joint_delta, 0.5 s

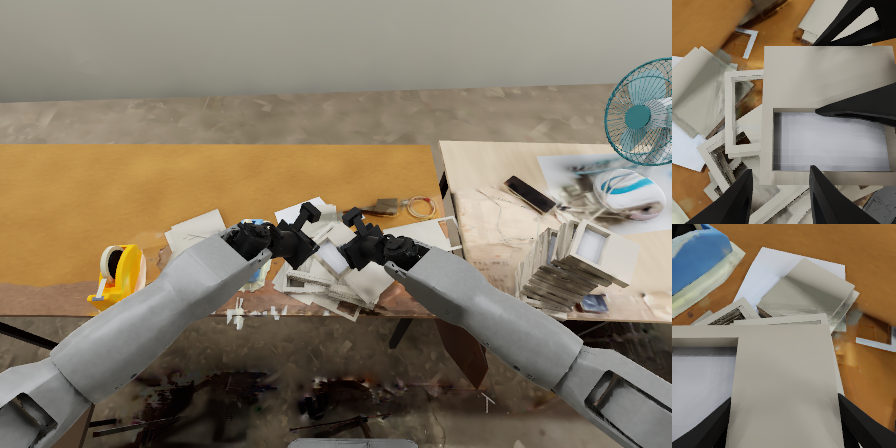R joints -25 -27 56 85 -37 -30 -2, 603 32 140, 56 52 -65, 68 -73 0, 60. L joints 22 45 -49 -97 38 38 12, 573 126 181, 44 -49 -75, -74 -68 1, 35. Torso joints -37. Base. Head 0 56. Camera 159 61 887, 56 0 -83, 0 -100 0

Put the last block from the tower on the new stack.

R500500500500500501501460 L505497500513497494500501 B500500500
